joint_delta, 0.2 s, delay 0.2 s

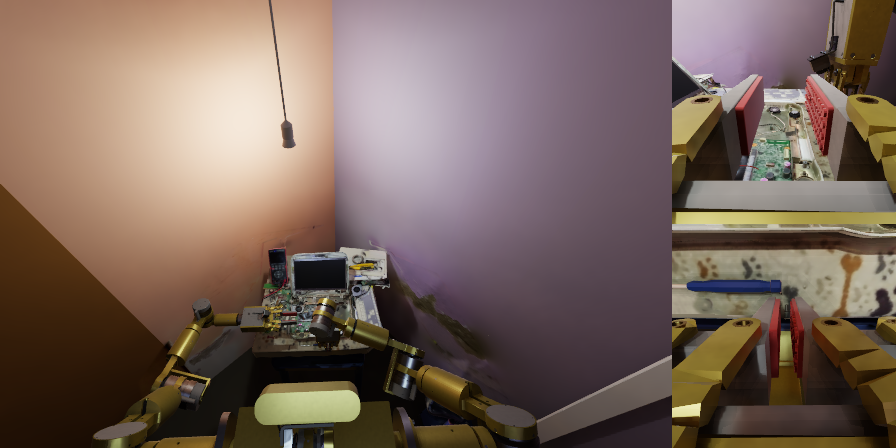R joints -52 114 -157 67 26 -102 -108, 412 -19 16, 1 1 -100, 1 -100 -1, 7. L joints -119 -82 107 -49 -107 83 102, 498 119 114, -1 -100 0, -100 1 3, 29. Camera -82 -40 1237, 70 -2 -71, -4 -100 -1

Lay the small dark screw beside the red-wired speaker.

R502502502495502500500493 L500500500500500500500502
